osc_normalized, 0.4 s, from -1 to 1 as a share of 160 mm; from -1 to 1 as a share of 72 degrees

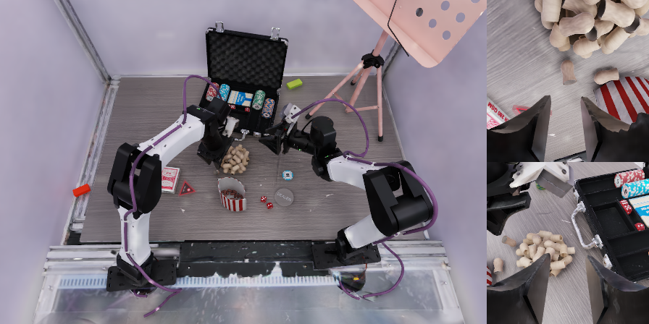R 357 -101 165, 56 82 -14, 82 -57 -1, 38. L 325 69 78, 13 -15 -98, -56 -82 5, 33. Camera -154 18 955, 47 -4 -88, -10 -99 0

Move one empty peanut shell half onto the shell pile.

[0.000, 0.000, 0.000, 0.000, 0.000, 0.000, 0.15, -0.008, -0.014, -0.065, 0.038, 0.034, 0.052, 0.29]
